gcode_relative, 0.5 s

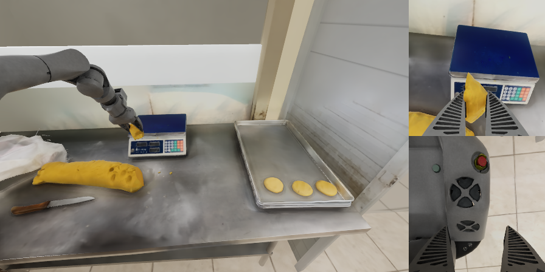R -23 -230 -401, -2 0 -100, 0 -100 0, 119. L 741 356 190, 47 -5 -88, 10 -99 10, 44. Base. Camera 56 23 647, 81 -1 -59, -1 -100 0

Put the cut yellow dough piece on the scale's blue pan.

T1 G91 G1 X0.0 Y0.0 Z0.0 A0.0 B0.0 C0.0 S119.2
T2 G91 G1 X0.0 Y0.0 Z0.0 A0.0 B0.0 C0.0 S44.6
M100 (base) 21.8 -10.8 -0.5
